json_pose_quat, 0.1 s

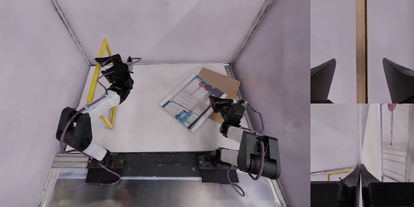R 344 -303 142, 97 9 -21, -20 -11 -97, 1. L 417 306 333, 75 67 1, 1 1 -100, 85. Camera -120 10 856, 51 3 -86, 1 -100 -3
{"right": {"position": [0.344, -0.303, 0.142], "rotation": [0.446, -0.599, 0.495, -0.444], "gripper": 0.001}, "left": {"position": [0.417, 0.306, 0.333], "rotation": [0.649, -0.642, 0.287, -0.291], "gripper": 0.085}}

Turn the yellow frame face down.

{"right": {"gripper": 0.000}, "left": {"gripper": 0.044}}
